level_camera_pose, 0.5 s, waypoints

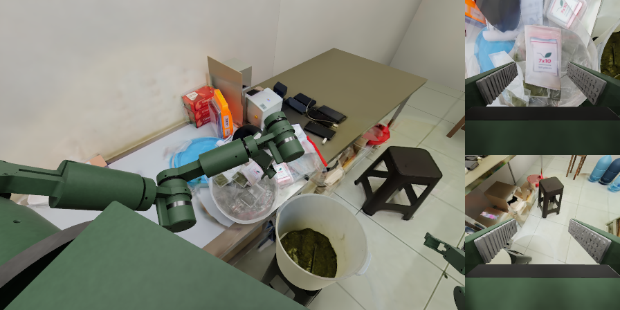R 669 747 282, 36 67 64, 87 0 -49, 85. L 65 680 549, -9 95 31, 71 28 -64, 83. Base. Head 26 48. Camera 888, -2 73 68, 100 3 0
R667687320536567564587500451085 L516670387491595531571528436083 B500500500 E500500

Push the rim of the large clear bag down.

L516671387490594532571530437085
